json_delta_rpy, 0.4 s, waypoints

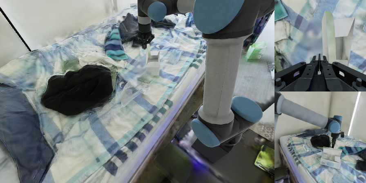R 627 -89 248, 0 0 -100, -75 -66 0, 1. Camera 70 503 747, 48 -44 -76, -70 -71 -4

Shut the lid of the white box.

{"arm": {"position": {"x": -26.6, "y": -24.3, "z": -8.2}, "rotation": {"roll": 0.0, "pitch": -0.1, "yaw": 0.0}, "grip": 0.00}}
